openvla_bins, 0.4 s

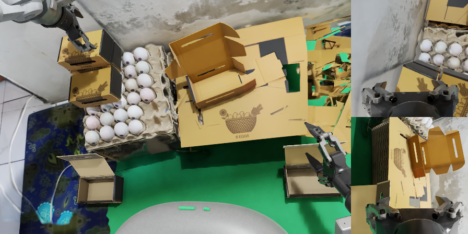R 304 52 704, -22 -54 81, -28 -76 -58, 96. L -245 -238 858, 18 -2 98, 40 92 -6, 96. Camera 1006, -32 -33 -89

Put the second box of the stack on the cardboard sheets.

128 128 128 128 128 128 255 152 133 148 130 129 131 255
